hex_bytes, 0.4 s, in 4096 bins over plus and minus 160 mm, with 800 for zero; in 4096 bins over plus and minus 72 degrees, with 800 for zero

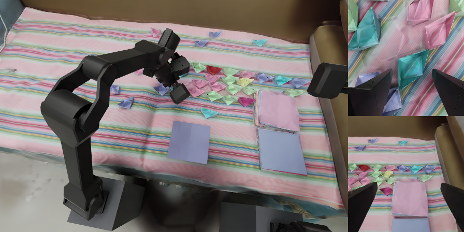R 368 312 239, 11 64 76, 99 2 -16, 86. L 10 564 390, 35 92 19, 48 0 -88, 54. Camera 600, 0 91 42, 100 0 0

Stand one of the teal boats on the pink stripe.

8008008008008008000007F87FB8F17FF7FD7FE5D0
